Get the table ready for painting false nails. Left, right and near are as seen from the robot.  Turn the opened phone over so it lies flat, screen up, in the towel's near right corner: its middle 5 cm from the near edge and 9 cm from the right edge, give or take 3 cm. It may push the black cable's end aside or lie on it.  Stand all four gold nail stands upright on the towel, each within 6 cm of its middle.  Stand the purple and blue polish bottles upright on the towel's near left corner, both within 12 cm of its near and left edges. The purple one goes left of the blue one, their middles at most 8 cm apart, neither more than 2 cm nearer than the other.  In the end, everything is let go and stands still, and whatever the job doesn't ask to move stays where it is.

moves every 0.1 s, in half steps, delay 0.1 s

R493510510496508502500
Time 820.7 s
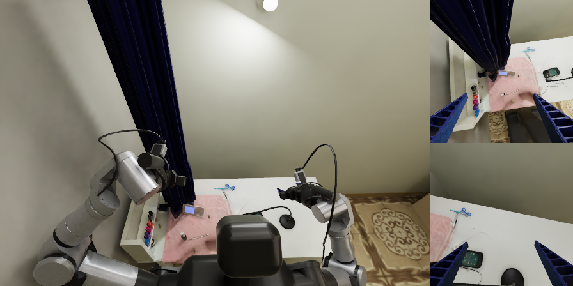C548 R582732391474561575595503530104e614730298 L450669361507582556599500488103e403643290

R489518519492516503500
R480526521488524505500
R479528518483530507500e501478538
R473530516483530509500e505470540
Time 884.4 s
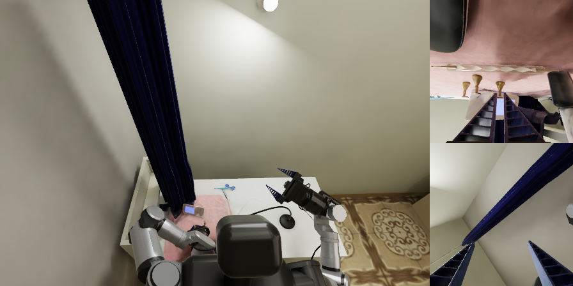C548 R553689376417462540444560442084e603742291 L465794366480575563405501469023e427709335

hold
hold
hold
hold
L500494504498500500500
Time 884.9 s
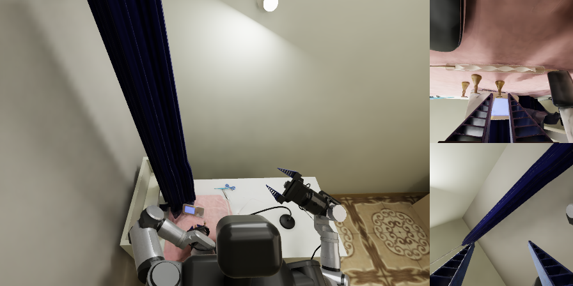C548 R553689376417462540444560442084e603742291 L465794366480575563405501469025e427708336

L497488508494500500500
L497484514492500499500
L497484518492498499500
L497480516490498499500
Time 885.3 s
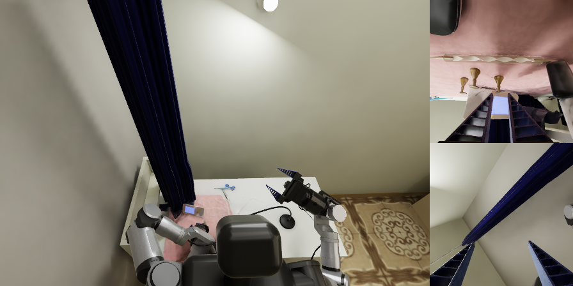C548 R553689376417462540444560442084e603742291 L464792368480579558405499469025e425704336

L497478516488500499500
L499474508490500499500
L502474500492500499500
L504484498e504472506
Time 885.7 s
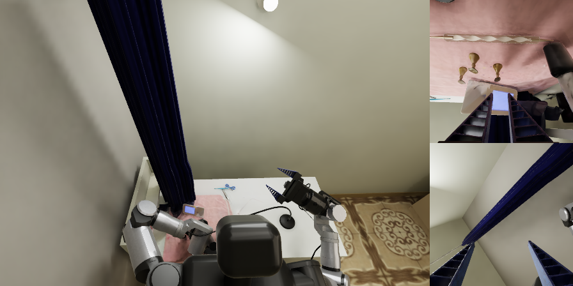C548 R553689376417462540444560442084e603742291 L464788369480583552405496469025e423699336

L502494502e506482506
hold
hold
hold
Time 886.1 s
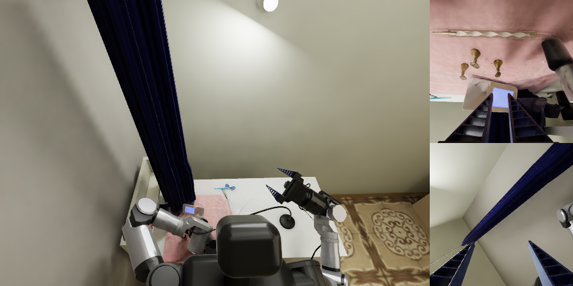C548 R553689376417462540445560442084e603742291 L464787369480583552405497469025e422696336

hold
L477494512502484498500e492500495
L415482538506444496500e469504484
L339466554514400495500e446508468
L297458537517378493500e435508457
L307460506514388495500e439504457
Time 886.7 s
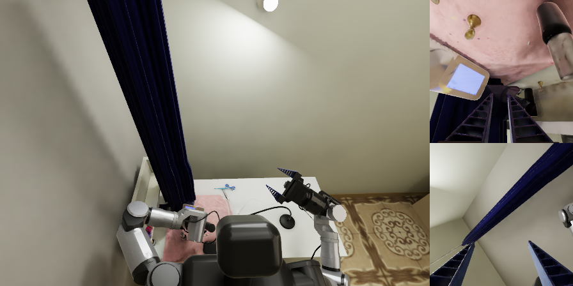C548 R553689376417462540445560442084e603742291 L436781376455581538440504420025e416697332

L368472490508424499500e460502469
L444490492502468500500e485502487
L488498497500492500500
hold
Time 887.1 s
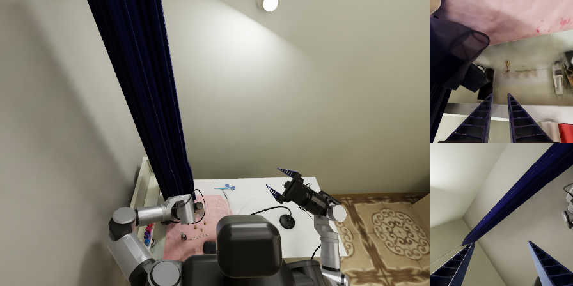C548 R553689376417462540445560442084e603742291 L420778375446580524469508405025e410697328

hold
hold
L496504500500496502500
L494508500500494504500
L490516499500492504500
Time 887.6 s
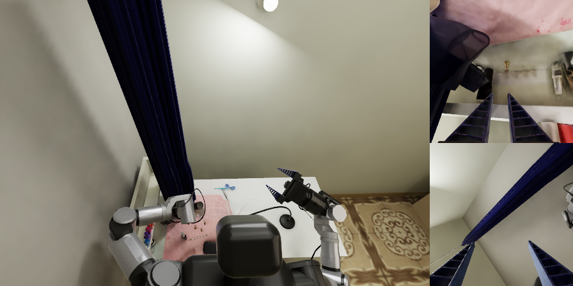C548 R553689376417462540445560442084e603742291 L420778375445580523471507405025e410697328

L488522499498490504500e519496515
L486524501498492506500e521492518
L485520507500494506500
L486522503500494504500
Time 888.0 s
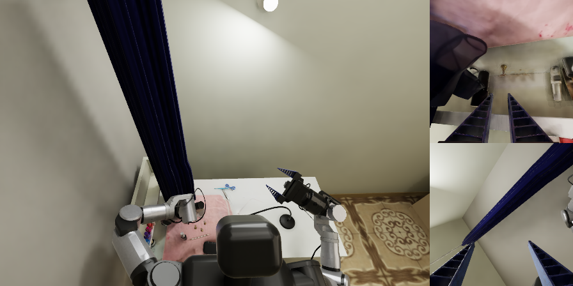C548 R553689376417462540445560442084e603742291 L417783375441578519477505403025e414698331

L486524501
L486524501500496502500
L486524499e512502507
L486524501500496502500e511500509
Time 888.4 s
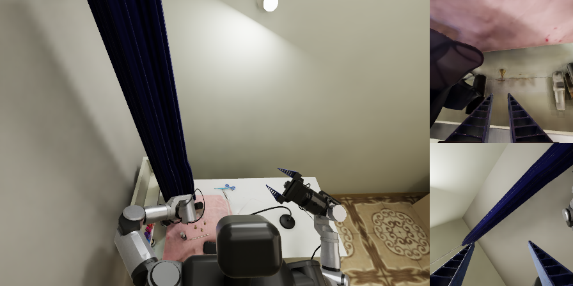C548 R553689376417462540445560442084e603742291 L415788375439578516480505402025e415701331

L484522503
L486522505
L484522503500498502500
L484522503
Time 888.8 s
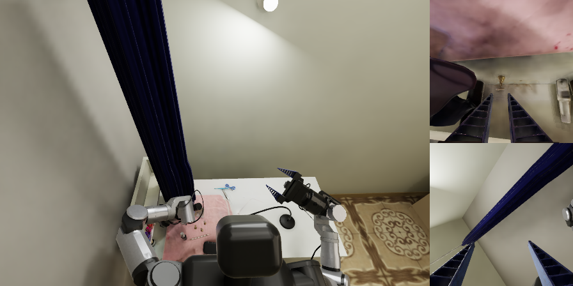C548 R553689376417462540445560442084e603742291 L412792376438577515482505402025e417702332

L484522503
L484518503
L486514503
L490508503
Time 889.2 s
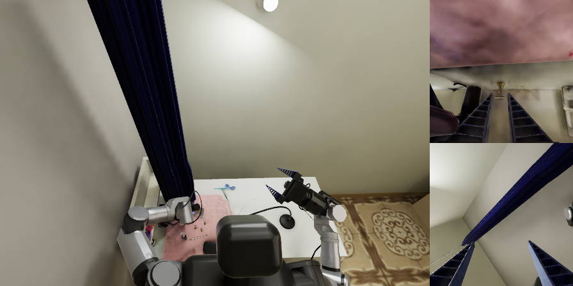C548 R553689376417462540445560442084e603742291 L409796377438577515482505402025e417704332

L492504501
L496502502
hold
L498500500498500502494
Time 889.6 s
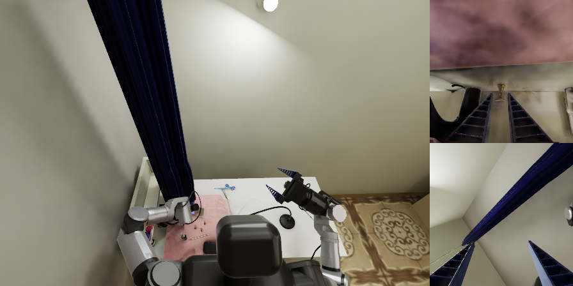C548 R553689376417462540445560442084e603742291 L408796377438577515482505402025e417704331

L498500500498500502494
L498500500500500500488
L498500500500500500489
L500500500500500500491
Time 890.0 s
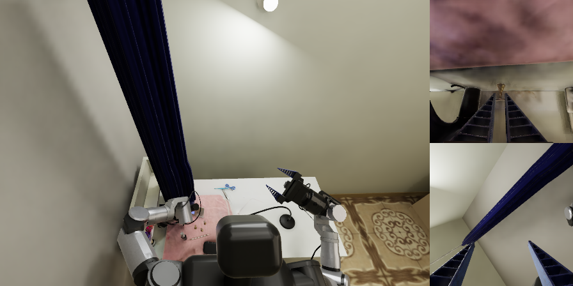C548 R553689376417462540445560442084e603742291 L408796377438577515482504402013e417704332

L500500500500500500493
L500500500500500500495
L500500500500500500495
L500500500500500500495
